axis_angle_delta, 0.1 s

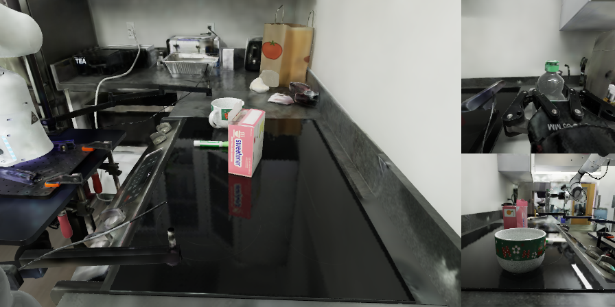R 480 -654 250, 100 0 0, 0 -100 -2, 55. Camera 661 -770 445, -4 88 -48, 100 5 0

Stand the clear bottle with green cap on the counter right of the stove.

position: 0.1 -0.9 -5.2; rotation: -0.85 0.31 0.43 1.2; gripper: 1.5
